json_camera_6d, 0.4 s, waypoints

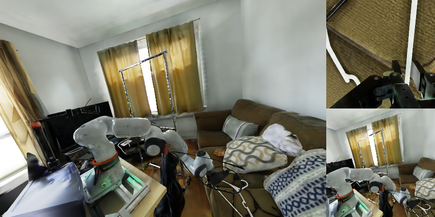R 420 623 815, 43 88 22, -86 47 -21, 18. Camera 1023, -18 -96 -20
{"arm": {"position": [0.420, 0.623, 0.815], "rotation": [0.286, 0.095, -0.953, -0.858, 0.469, -0.211], "gripper": 0.018}}

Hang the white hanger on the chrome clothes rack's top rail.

{"arm": {"position": [0.418, 0.627, 0.818], "rotation": [0.283, 0.106, -0.953, -0.859, 0.469, -0.203], "gripper": 0.000}}
